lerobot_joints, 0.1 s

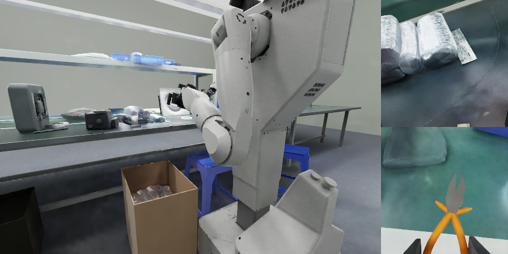R joints -73 -37 79 59 -95 -36 -19, 897 -250 124, 69 12 -71, 10 -99 -6, 34. L joints -26 16 2 -141 -3 45 1, 443 259 144, 94 3 -35, -8 -95 -30, 90. Camera -498 652 206, 86 -47 -20, -48 -88 0
{"right_j1.pos": -72.5, "right_j2.pos": -37.3, "right_j3.pos": 79.1, "right_j4.pos": 58.6, "right_j5.pos": -94.6, "right_j6.pos": -36.1, "right_j7.pos": -18.6, "right_grip.pos": 38, "left_j1.pos": -26.3, "left_j2.pos": 16.0, "left_j3.pos": 1.5, "left_j4.pos": -140.7, "left_j5.pos": -3.1, "left_j6.pos": 44.9, "left_j7.pos": 1.1, "left_grip.pos": 100}

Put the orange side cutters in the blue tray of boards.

{"right_j1.pos": -71.5, "right_j2.pos": -41.0, "right_j3.pos": 78.5, "right_j4.pos": 62.5, "right_j5.pos": -95.2, "right_j6.pos": -35.8, "right_j7.pos": -20.2, "right_grip.pos": 22, "left_j1.pos": -26.3, "left_j2.pos": 16.0, "left_j3.pos": 1.5, "left_j4.pos": -140.7, "left_j5.pos": -3.1, "left_j6.pos": 44.9, "left_j7.pos": 1.1, "left_grip.pos": 99}
